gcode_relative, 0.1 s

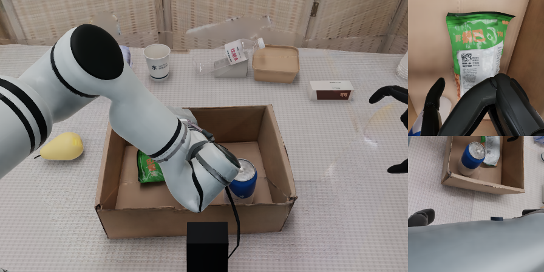R 307 -276 261, 25 58 -78, 91 14 39, 101, tips -4 77 139, -9 164 140, -18 80 87, -32 84 75, -49 86 65. L 425 68 70, 2 -17 -98, 99 15 0, 96, tips 25 72 138, 39 155 144, 31 82 79, 47 86 69, 60 82 58. Camera -65 1 689, 65 1 -76, 2 -100 0

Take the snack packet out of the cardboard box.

T2 G91 G1 X-0.1 Y-1.2 Z-1.3 A-0.1 B0.1 C0.2 S101.3
